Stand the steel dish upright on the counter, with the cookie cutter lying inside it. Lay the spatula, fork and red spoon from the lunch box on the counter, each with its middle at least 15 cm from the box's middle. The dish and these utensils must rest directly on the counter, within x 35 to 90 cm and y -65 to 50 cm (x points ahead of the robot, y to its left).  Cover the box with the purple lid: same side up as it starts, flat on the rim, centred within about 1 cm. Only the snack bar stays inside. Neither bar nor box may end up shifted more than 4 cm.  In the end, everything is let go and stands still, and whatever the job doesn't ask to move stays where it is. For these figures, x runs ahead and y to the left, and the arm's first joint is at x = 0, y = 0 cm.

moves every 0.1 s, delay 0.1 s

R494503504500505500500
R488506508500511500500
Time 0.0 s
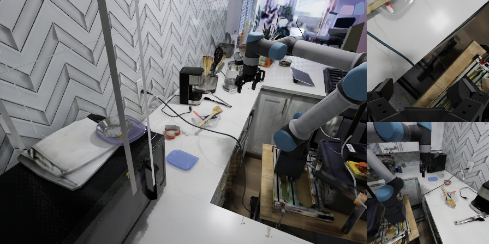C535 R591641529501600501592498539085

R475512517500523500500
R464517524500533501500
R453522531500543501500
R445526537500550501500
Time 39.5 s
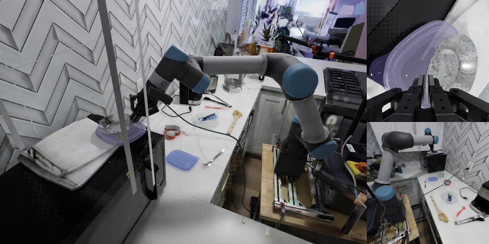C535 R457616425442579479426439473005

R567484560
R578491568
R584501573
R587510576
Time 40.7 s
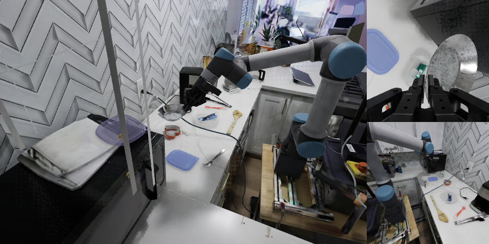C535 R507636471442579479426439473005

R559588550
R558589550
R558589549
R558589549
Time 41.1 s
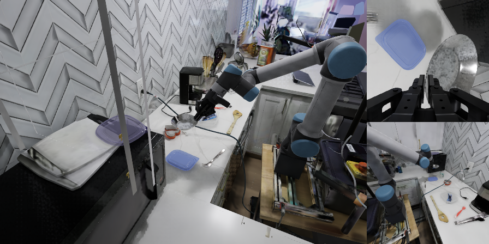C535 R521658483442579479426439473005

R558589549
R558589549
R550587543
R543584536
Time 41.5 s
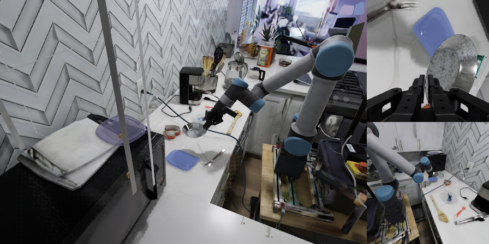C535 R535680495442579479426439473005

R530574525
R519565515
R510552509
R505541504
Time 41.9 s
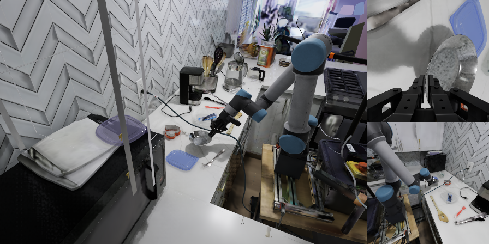C535 R543699502442579479426438473005

R502527503
R501516502
R500508501
R500503501
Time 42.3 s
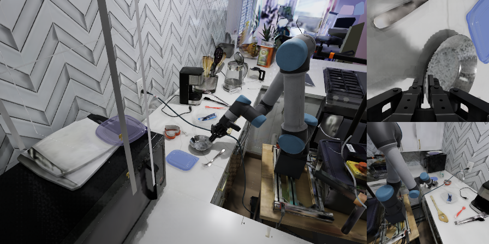C535 R544707503442579479426438473005

hold
hold
hold
hold
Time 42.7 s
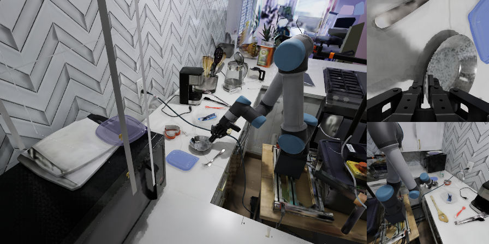C535 R544707503442579479426438473005

hold
R499500500500500500521
R500500500500500500521
R500500500500500500521
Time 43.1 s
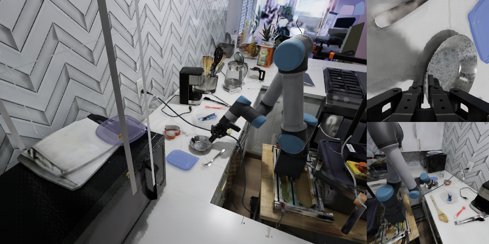C535 R544707503442579479426438473005

R500500500500500500521
R500500500500500500516
hold
hold
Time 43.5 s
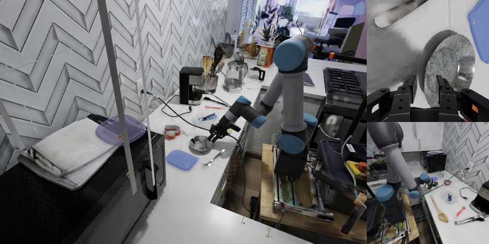C535 R544707503442579479426438473026

hold
R505492502
R511484504
R511474509500500498500
R510466512501501497500
R491468517502502492500
R473471521503503489500
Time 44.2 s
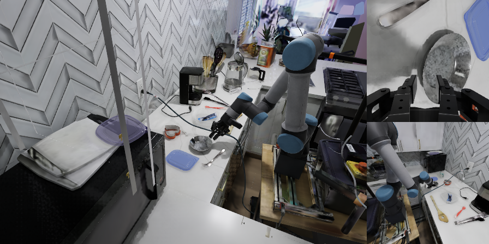C535 R546702505443579479425439474026

R447477526504505484500
R426480529505506480500
R411482531505507478500
R402484532506508476500
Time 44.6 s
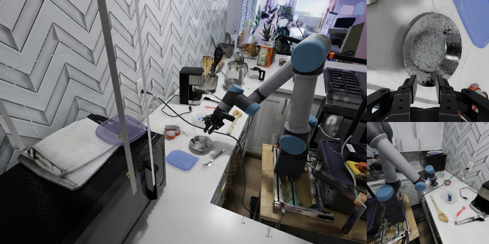C535 R536696511452586484418449475026

R397484532506508475500
R395485532507508474500
R394485532507508474500
R395486532507508474500
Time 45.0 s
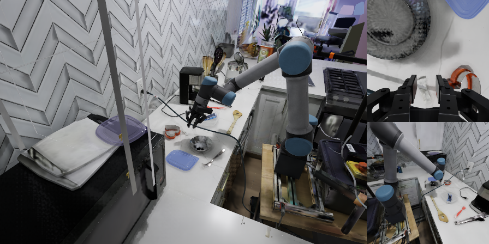C535 R511693519470595491407469479026

R402487529506507475500
R410488527506506477500
R429491521505505482500
R444493516504504486500
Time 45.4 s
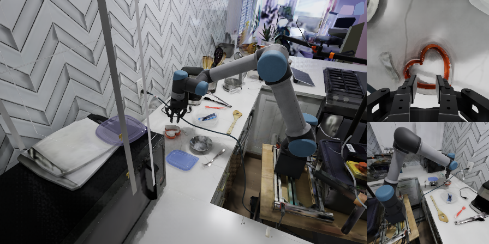C535 R487689527490599497402490484026

R464496510502503491500
R478498505501502494500
R488500502501501497500
R494501501
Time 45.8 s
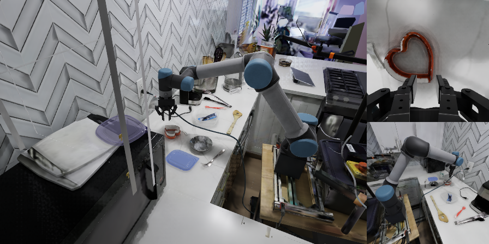C535 R477688530499600499401499486026

R497501500
R498501500
hold
hold
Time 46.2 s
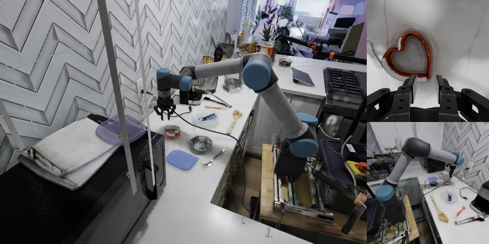C535 R476688530500600500401500487026

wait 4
R500511498500499500500
R498521496500498500500
R497535493500497500500
R497546491500496499500
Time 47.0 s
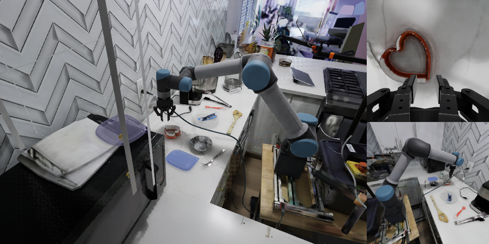C535 R475690530500600500401500486026

R498546492500497499500
R499543494
R500537496
R501533498
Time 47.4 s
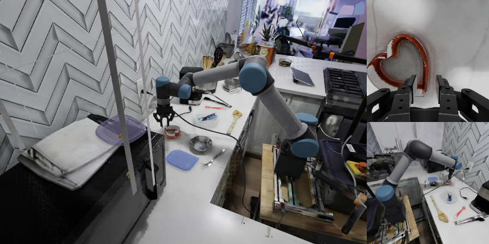C535 R474700528500600500401500483026

R501524499
R501516499
R501510499
R501506499
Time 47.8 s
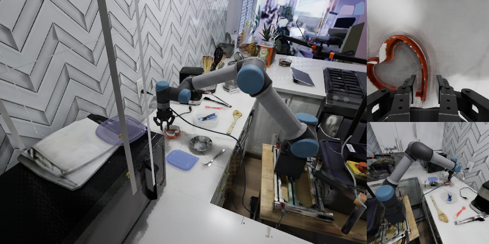C535 R474706528500600500401500483026

R502504499
R502503499
R501502500
hold
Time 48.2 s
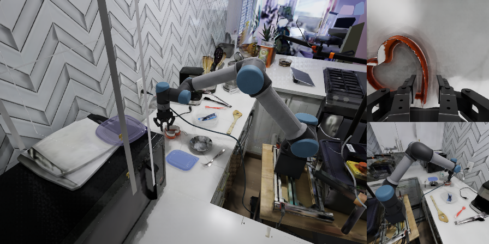C535 R474707527501600500401501483026

hold
hold
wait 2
R500499500500500500474
R500499500500500500474
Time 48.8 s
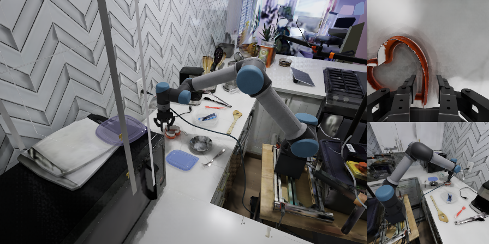C535 R475707527501600500401501483026

R500499500500500500474
hold
R500499500500500500482
hold
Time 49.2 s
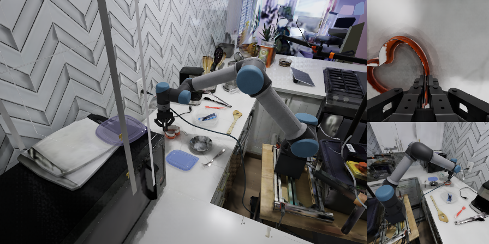C535 R475707527501600500401501483004

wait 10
R499489500
R499480500
R504465498500501501497
R509454495500502501497
R524456487500507501497
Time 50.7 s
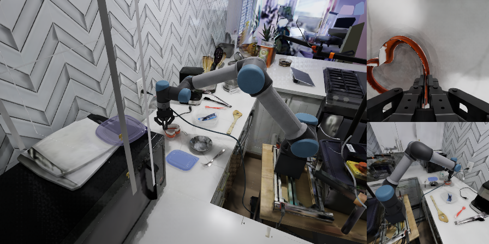C535 R475703527501600500401501483004

R538461479500512500497
R559473468499518500497
R574483460499523500497
R586490454499526500497
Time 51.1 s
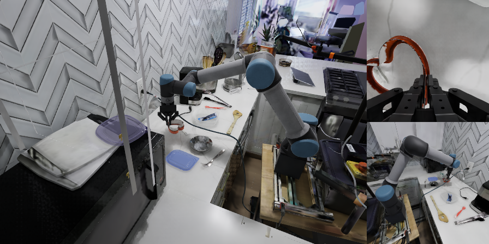C535 R483693523500600500400500492004

R593494450500528500497
R591496451500528500497
R587498453500526500497
R571504461500522500497
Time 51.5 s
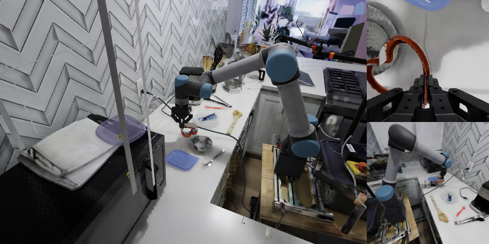C535 R504691513500600500401500514004

R558511469500517500497
R539522479500512500497
R525531487500507500497
R514532492500504500497
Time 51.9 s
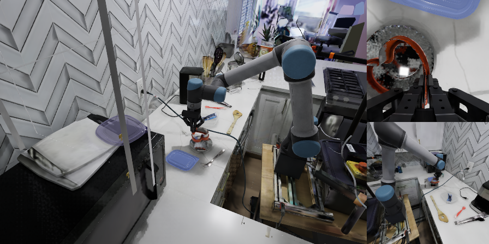C535 R518692505500600500404500529004

R508530496
R505523497
R503517498
R503511498
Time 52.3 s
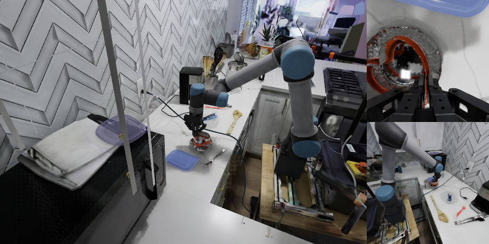C535 R520698504499600500405499532004

R503508498
R503506498
R502505499
R502505499
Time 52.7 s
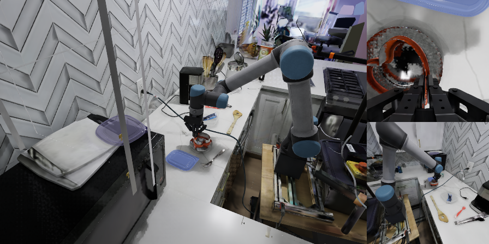C535 R520700504499600500405499532004

R501503499
R501502499
hold
hold
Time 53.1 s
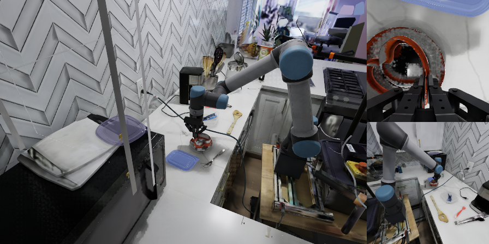C535 R521701503500600500405500532004

hold
hold
hold
R500499501500500500521
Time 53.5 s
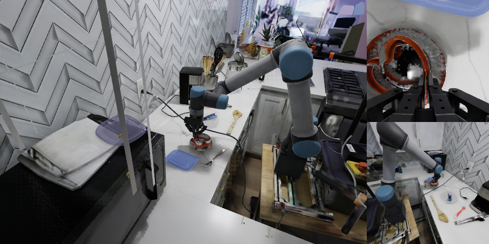C535 R521701503500600500405500532004

R500499501500500500521
R500499501500500500521
R500499501500500500521
R499499501500500500515
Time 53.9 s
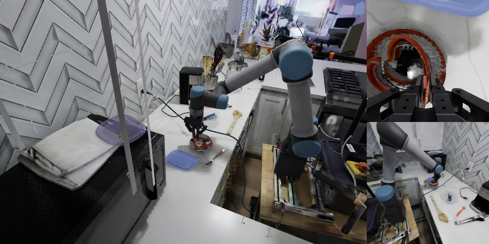C535 R521701503500600500405500532017

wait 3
R499489500
R499478500
R495458493499501501500
R491441486
